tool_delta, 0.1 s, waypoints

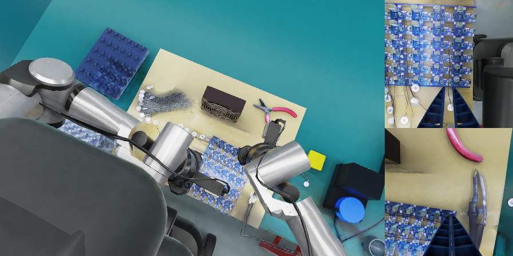R 186 866 100, 7 98 20, 95 0 -32, 0. L -3 856 47, 23 97 -11, -44 0 -90, 12. Camera 893, 0 98 22, 100 0 0

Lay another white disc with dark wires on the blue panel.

R497500501500499500500 L449513488500501500502
